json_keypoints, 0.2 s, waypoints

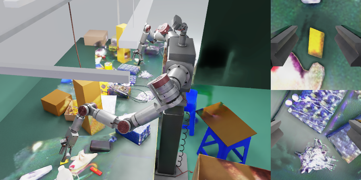R 315 -462 197, 30 2 -95, 62 -76 18, 83. L 626 563 53, 41 29 -87, 58 -82 0, 51. Camera 62 1369 1151, 11 -82 -56, -99 -14 0
{"right": {"points": [278.6, -464.8, 311.8, 282.9, -423.2, 188.2, 346.6, -501.6, 206.7]}, "left": {"points": [577.1, 528.5, 157.3, 646.7, 533.8, 53.4, 606.0, 591.7, 53.3]}}

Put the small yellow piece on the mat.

{"right": {"points": [278.6, -464.9, 311.8, 283.0, -423.4, 188.2, 346.6, -501.7, 206.7]}, "left": {"points": [577.1, 528.3, 156.6, 646.9, 534.1, 53.0, 606.6, 591.4, 52.8]}}
